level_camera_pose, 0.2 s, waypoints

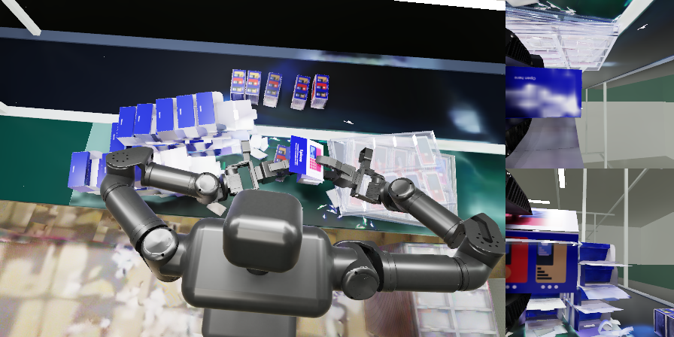R 208 923 347, -92 -9 37, -9 100 3, 79. L 172 928 339, 96 8 25, 9 -100 -1, 55. Camera 1122, 1 94 33, 100 -1 0
R552731337408491537491600503079 L543732335596508525509400499055

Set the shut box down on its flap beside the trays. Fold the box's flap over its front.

R552731336407490537490599502066 L543732335596508525509400499048
